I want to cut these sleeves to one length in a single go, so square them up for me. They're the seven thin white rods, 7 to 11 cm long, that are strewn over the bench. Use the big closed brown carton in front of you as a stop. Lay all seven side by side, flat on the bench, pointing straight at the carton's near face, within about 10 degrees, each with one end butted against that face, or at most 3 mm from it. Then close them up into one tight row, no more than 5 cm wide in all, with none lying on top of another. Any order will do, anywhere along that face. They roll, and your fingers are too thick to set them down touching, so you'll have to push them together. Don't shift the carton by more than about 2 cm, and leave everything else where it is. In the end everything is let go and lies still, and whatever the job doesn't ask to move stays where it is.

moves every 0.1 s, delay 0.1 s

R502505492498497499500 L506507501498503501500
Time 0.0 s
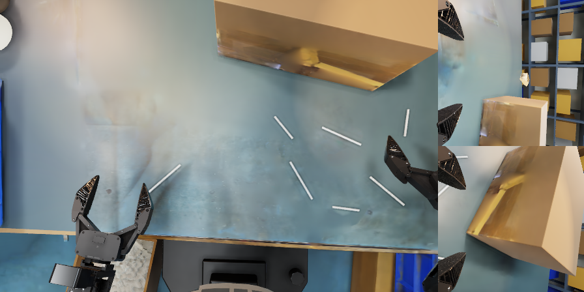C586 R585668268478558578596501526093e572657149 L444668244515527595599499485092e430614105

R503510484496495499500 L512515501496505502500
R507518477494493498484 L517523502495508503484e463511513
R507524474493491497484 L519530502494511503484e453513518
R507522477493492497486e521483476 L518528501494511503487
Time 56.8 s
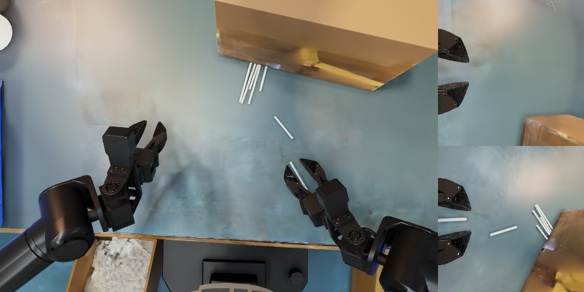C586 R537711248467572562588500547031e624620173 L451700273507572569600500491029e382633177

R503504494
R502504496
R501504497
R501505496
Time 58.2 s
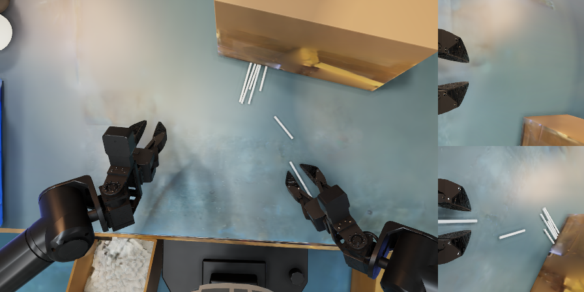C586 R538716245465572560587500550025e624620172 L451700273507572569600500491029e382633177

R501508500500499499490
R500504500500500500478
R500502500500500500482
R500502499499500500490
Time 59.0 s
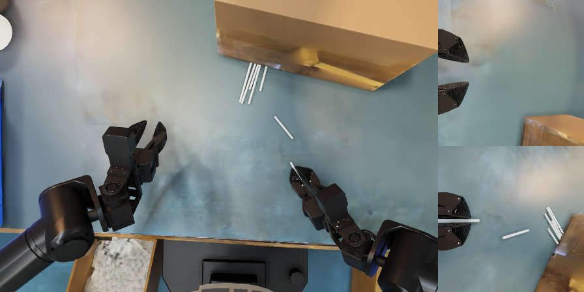C586 R538715246468572561589500547004e623623173 L451700273507572569600500491029e382633177

R489481530500511500496
R487482530502509501496
R488487531502509501496
R489492533500510500496
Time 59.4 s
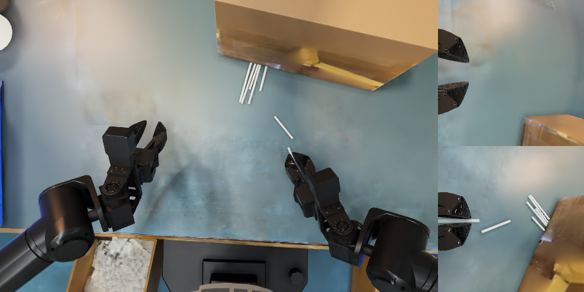C586 R534710256477572565594500533004e618630176 L451700273507572569600500491029e382633177

R489492535501510500496
R489493537501510500496e472530509
R489496536500510501496e468531510
R490496536501511501496
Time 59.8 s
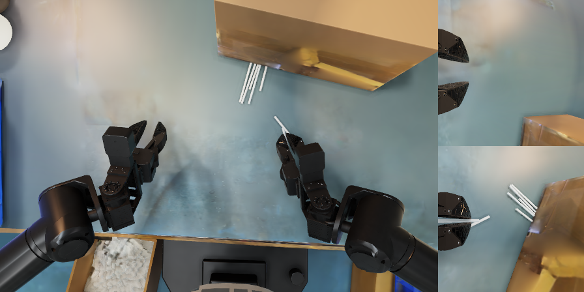C586 R529708270486572567598500520004e608641180 L451700273507572569600500491029e382633177

R492499536501511500496
R489500535500510500496
R491500534500510500496
R491501535501511500496
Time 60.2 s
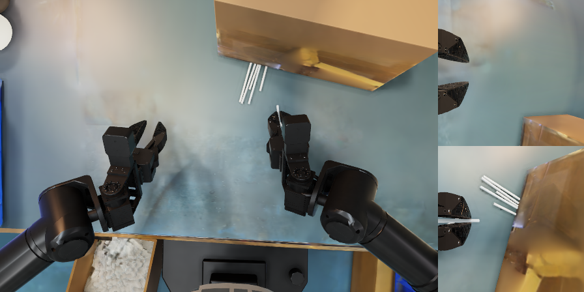C586 R526709284497572569600500505004e594650187 L451700273507572569600500491029e382633177

R492504534500512500496
R493503526500510500496e467512511
R496503522501510500496e469510508
R498505519500511500496
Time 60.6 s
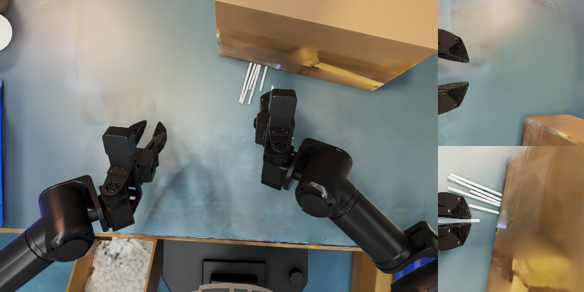C586 R523710294507572569599500489004e582655193 L451700273507572569600500491029e382633177

R497504516500510500496
R499502515500508500496
R500504512500505500496
R501503511500504500496
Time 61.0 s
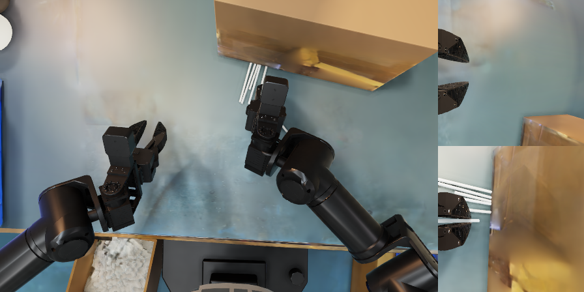C586 R522713300515572568598500478004e573657196 L451700273507572569600500491029e382633177

R501502508500504500496
R501500505
R501501504e503497507
R502502505e505496508
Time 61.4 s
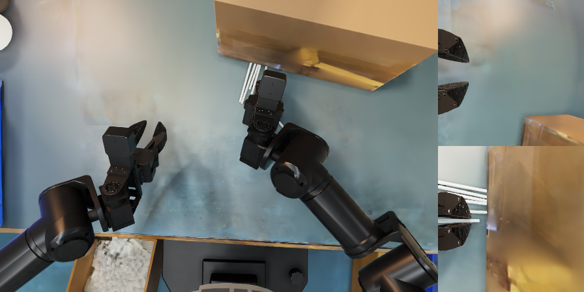C586 R522713302517572567597501475004e571657197 L451700273507572569600500491029e382633177

R502503505
R501504504
R500503503
R499500502
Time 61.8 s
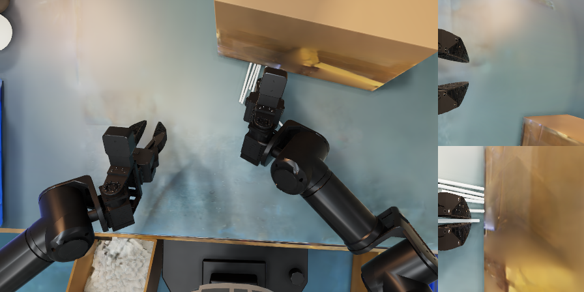C586 R523715303517572567597500475004e571656199 L451700273507572569600500491029e382633177

hold
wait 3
R501504504
R501508507
R501507505
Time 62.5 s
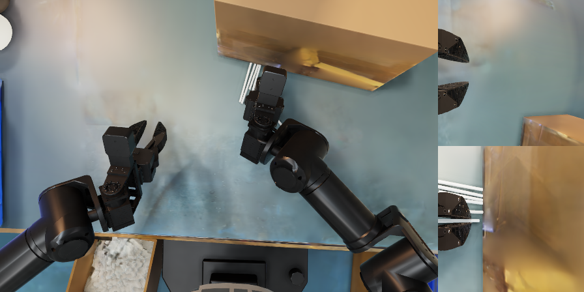C586 R523716305517572567597500475004e571656200 L451700273507572569600500491029e382633177

R500504503
R497502502
R496502500e503497506
R495501499e503496507
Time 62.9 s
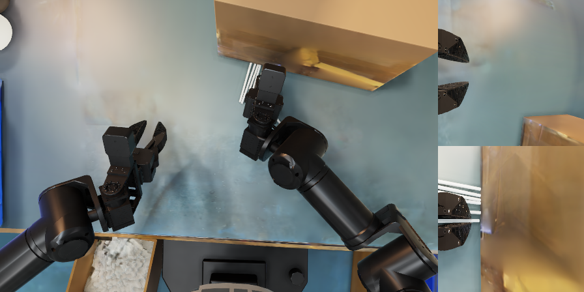C586 R522717306517572567597501474004e570655201 L451700273507572569600500491029e382633177

R495501499
R497501499500499500508
R498502499
R499501501
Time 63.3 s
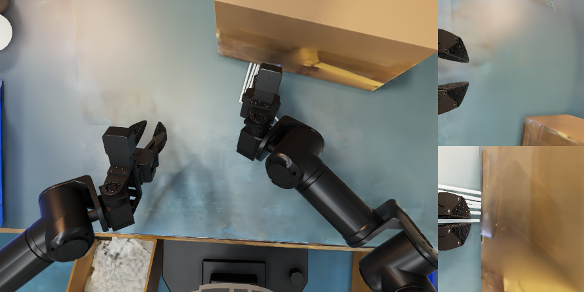C586 R521717306517572568597500475004e570654203 L451700273507572569600500491029e382633177

R500501503
R501502504e503496508
R501502503e504495508
R500501502500500500514
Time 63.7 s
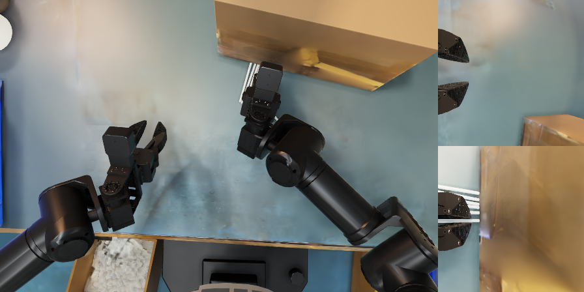C586 R521717307517572567597500475004e571654204 L451700273507572569600500491029e382633177

R501500501500500500506
R500497501
R498493500
R499488495500496501500
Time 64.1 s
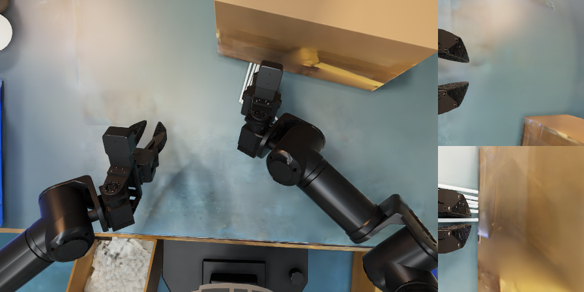C586 R521716307517572567597500475010e573653205 L451700273507572569600500491029e382633177

R501485490500493500500
R506485480500489500507
R507486471500485500507
R507492477500489500506
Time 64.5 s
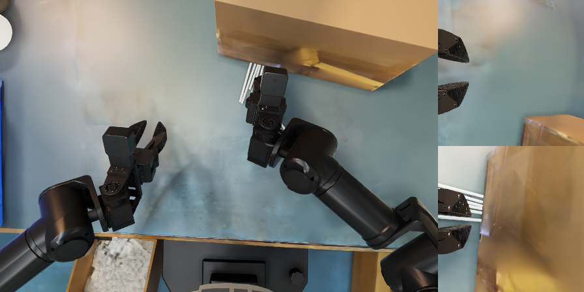C586 R522710300507572569600500490015e582651202 L451700273507572569600500491029e382633177

R507496476500490500510
R507496469500486500508
R509499474499489499506
R507500476499488500509
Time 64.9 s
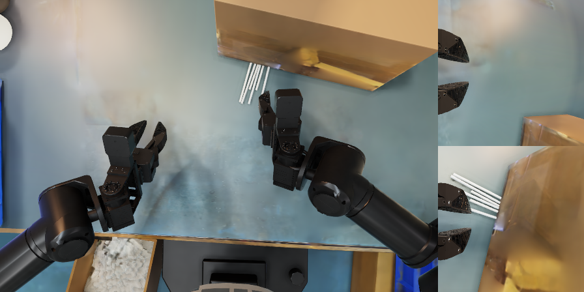C586 R525708291496572570600499506023e596647196 L451700273507572569600500491029e382633177

R506501474500484501508
R510503481500490499506
R507503484499490499500
R502503483500486500500
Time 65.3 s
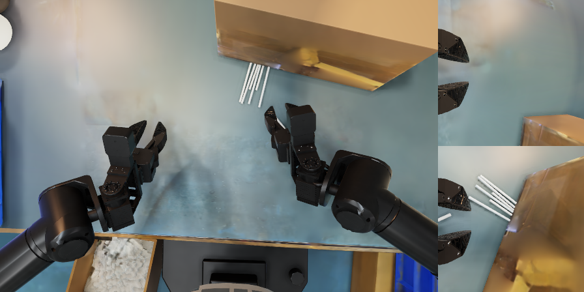C586 R526709283482572567597501524031e606641192 L451700273507572569600500491029e382633177

R508503489500490499500
R504504489500489499500
R502504489500487500500
R506504491500490499500
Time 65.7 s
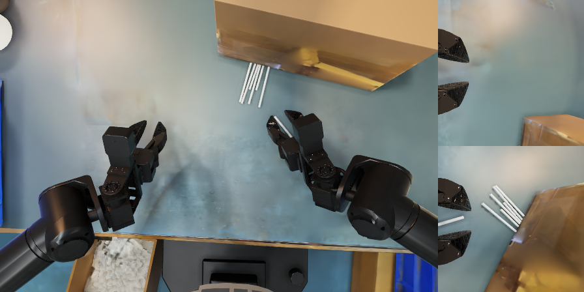C586 R528710278471572563591501541031e612635191 L451700273507572569600500491029e382633177

R504503494500490499500
R501503495500489500500
R504504497500491499500e505495497
R504504498500493499500e503498497
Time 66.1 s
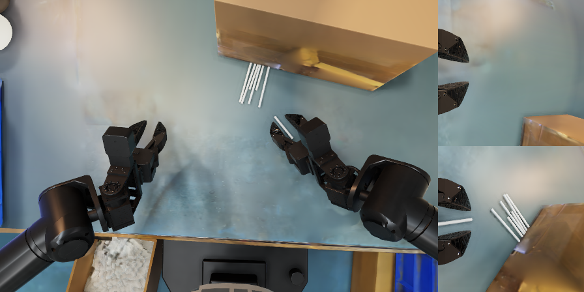C586 R528712276463572559584500554031e615631190 L451700273507572569600500491029e382633177

R503504499500495500500
R503505499500495500500
R503505499500495500500
R502503500500497499500
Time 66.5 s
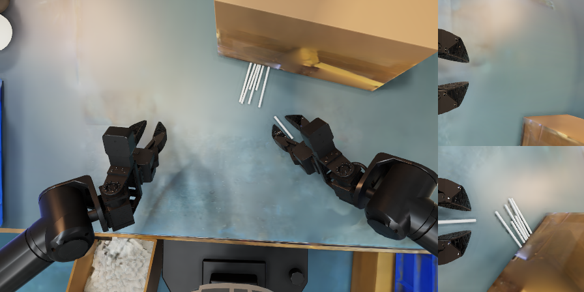C586 R528713275458572555580501560031e616631190 L451700273507572569600500491029e382633177

R502501501
hold
hold
hold
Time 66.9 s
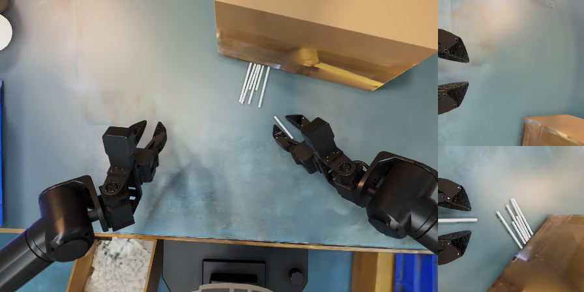C586 R529714275458572555579500561031e616630190 L451700273507572569600500491029e382633177

R500505499500499500491
R499510498500497500491
R499511498500498500486
R500508499500500500490
R499504500500500501478
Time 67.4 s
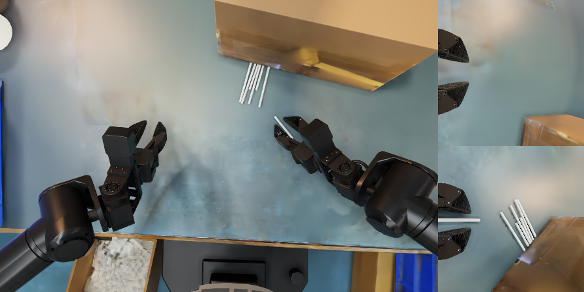C586 R529717275457572555578499563017e615631190 L451700273507572569600500491029e382633177

R499503500499500501482
R500502499499500500490
R500502498
R500495500499503500500
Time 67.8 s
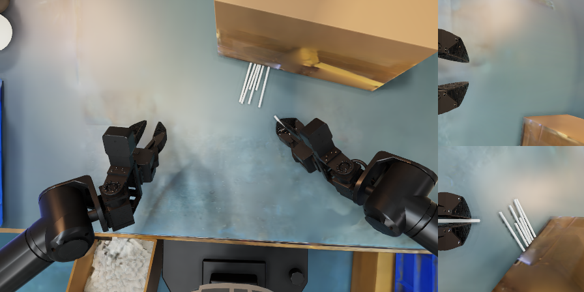C586 R528717276456571555578500563004e615632190 L451700273507572569600500491029e382633177

R500487502499507500500
R495480514500512500496
R491477525501516501496
R486481533501517502496
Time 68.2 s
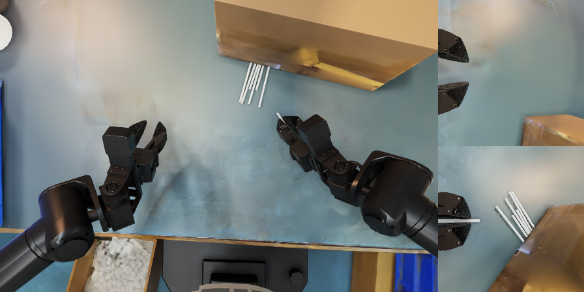C586 R528712280467573560587500549004e612635192 L451700273507572569600500491029e382633177

R488489536501518501496
R492494524501511501496e476520506
R494499520500511501496e476519503
R498502523500516500496
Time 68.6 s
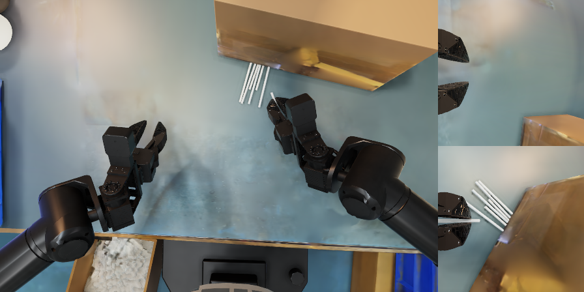C586 R526710291480572566595499530004e602643195 L451700273507572569600500491029e382633177

R494501515500510501496
R496502514500511501496
R500503517500515500496
R494501511500510501496
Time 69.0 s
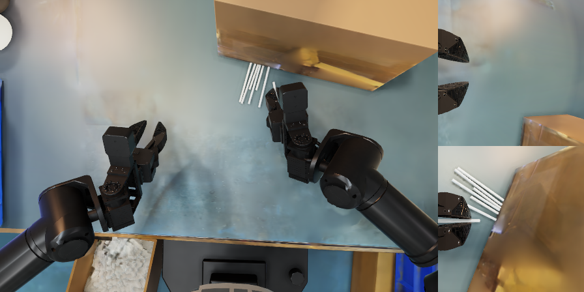C586 R524711297492572569599499512004e593648197 L451700273507572569600500491029e382633177

R498503509500511501496
R501503511501514501496
R498503508500511501496
R500504506500510500496
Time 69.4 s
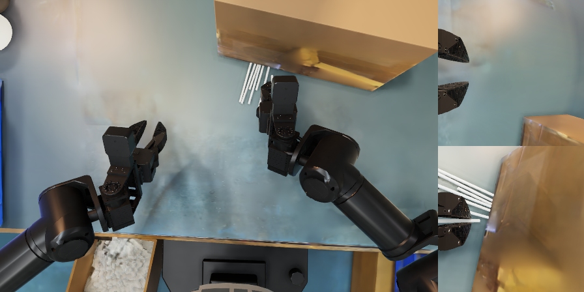C586 R523712300502572569600500497004e583653198 L451700273507572569600500491029e382633177

R502502507500511500496e477509497
R499503505500511501496e477508497
R500503503500508501496
R502503503500507500496
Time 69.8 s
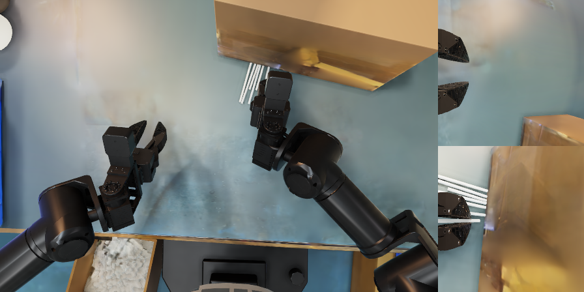C586 R523713302511572569599500483004e576655198 L451700273507572569600500491029e382633177

R502503504500507500496
R501503504500506500496
R502502503500504500496
R501500502
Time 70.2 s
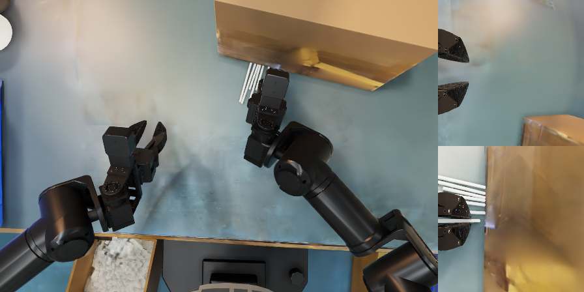C586 R524715303517572567597500476004e572656198 L451700273507572569600500491029e382633177

R501498502
R501498502
R502498502
R501499501
hold
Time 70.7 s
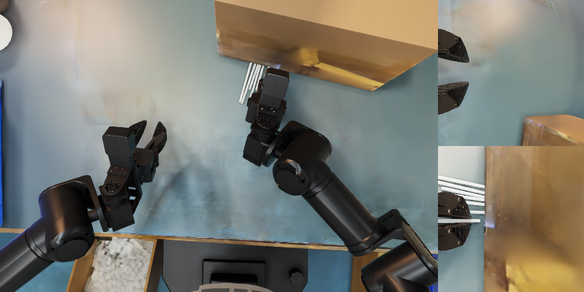C586 R524715303517572567597500475004e571656198 L451700273507572569600500491029e382633177

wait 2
R501504503
R502508506
R501507505
R500504503
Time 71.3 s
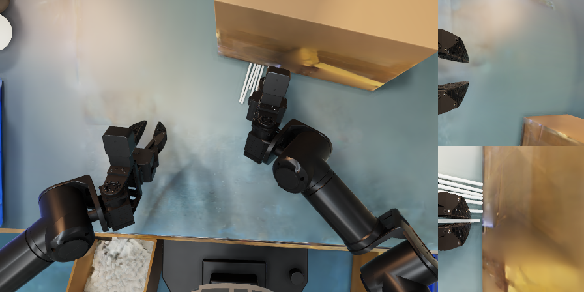C586 R525717305518572567597500475004e571656199 L451700273507572569600500491029e382633177

R496502502
R495502500e502497507
R493502499e503497507
R494502499
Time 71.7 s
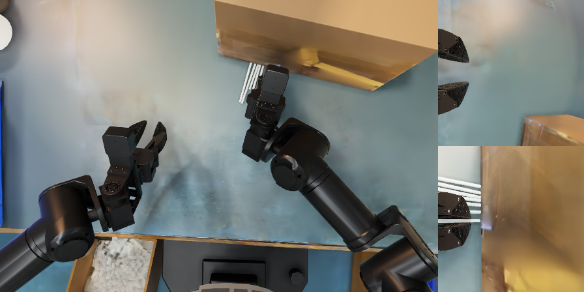C586 R523717306518572568597500474004e571656200 L451700273507572569600500491029e382633177

R495502498499499500508
R497502498
R498502500
R499502502
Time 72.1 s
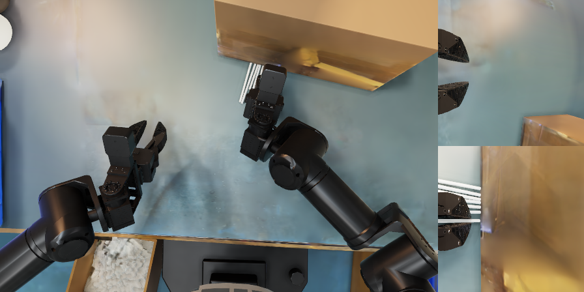C586 R523717306518572567597500475004e571655202 L451700273507572569600500491029e382633177

R499502503
R499502502e505496507
R499501501500499500514e506495507
R499500501500499500506
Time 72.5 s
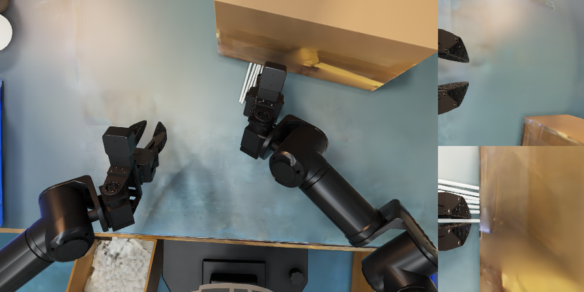C586 R523717307517572567597500475007e571654203 L451700273507572569600500491029e382633177

R499497500
R499494499
R493494498
R489496497
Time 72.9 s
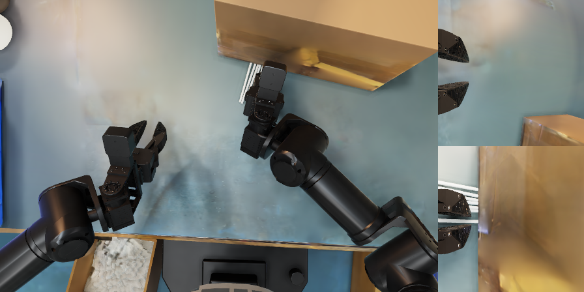C586 R523715307518572567597500475011e572654204 L451700273507572569600500491029e382633177

R486499496500499500522
R488502496500499500522
R492503497500500500518
R494503497500500500530e500498505
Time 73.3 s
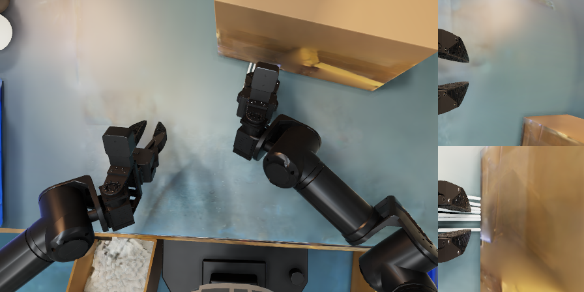C586 R518715306517572567597500475031e570654205 L451700273507572569600500491029e382633177

R494504497500499500525e501497505
R495504497500499499518
R496503498500500499507
R495502498500500500525
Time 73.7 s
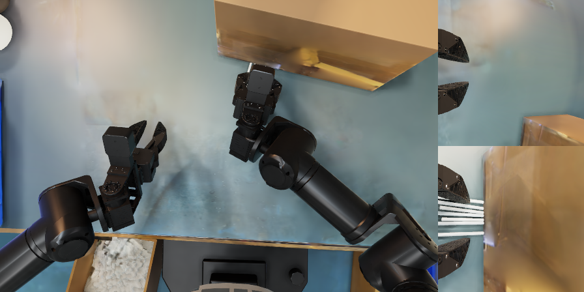C586 R516716305517572568597500475055e569654205 L451700273507572569600500491029e382633177

R495503498499499500524
R496503498499499500518
R496503498500499500507
R497502498
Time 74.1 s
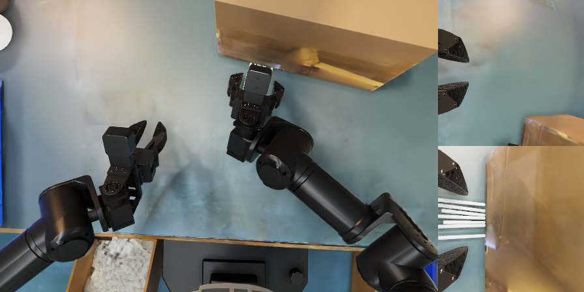C586 R515716305517572568597500475079e569654206 L451700273507572569600500491029e382633177

R499502498e502498504
R499502498e502498504
hold
hold
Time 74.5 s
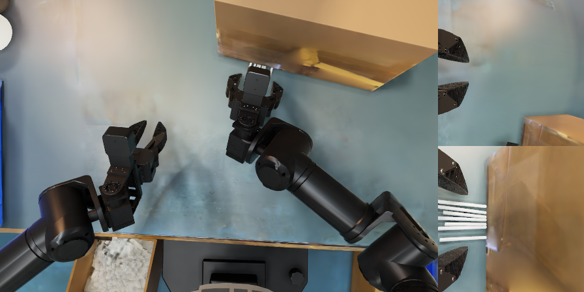C586 R515716305517572568597501476079e569653206 L451700273507572569600500491029e382633177

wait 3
R500504499
R500508499
R500508499
R500506499
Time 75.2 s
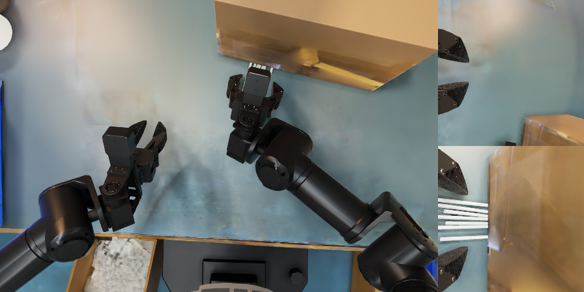C586 R515719305517572568597500476079e569653206 L451700273507572569600500491029e382633177

R499503499
R499502499
R499501498499500500493
R499501498499500500493e504497505
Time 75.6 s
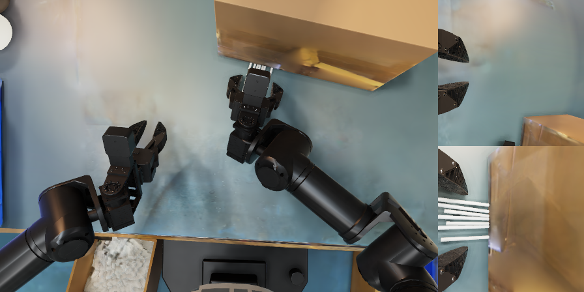C586 R515719305517572568597500475078e569653206 L451700273507572569600500491029e382633177

R499500497500500500487e505496505
R499500497500499500490
R499500496499500500486
R499500496499500500490
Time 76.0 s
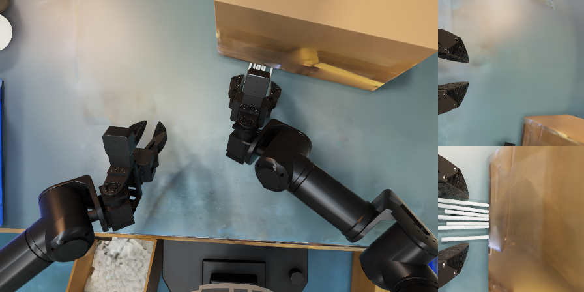C586 R515718304517571568597500475066e570653207 L451700273507572569600500491029e382633177

R498500497499499500486
R498500497499499500490
R499500498499500500486
R500501498499500500490
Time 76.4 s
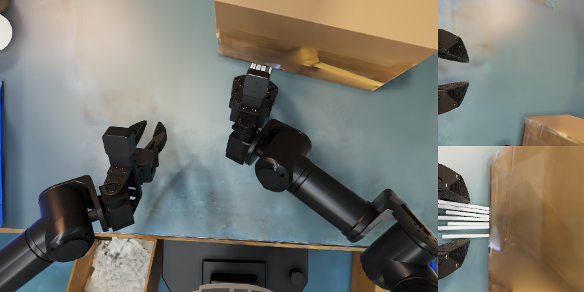C586 R515718304517571568597500476052e570652207 L451700273507572569600500491029e382633177

R500501499499500500486
R500501499499500500490
R500500499500500500486
R500500499500500500490e504496505
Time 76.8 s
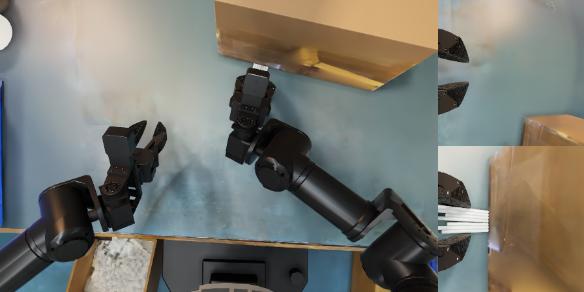C586 R515717304517571568597500476038e570652208 L451700273507572569600500491029e382633177

R501501499499500500493e504496506
R500501499499500500495
R501501500500500500495
R501501499500500500495
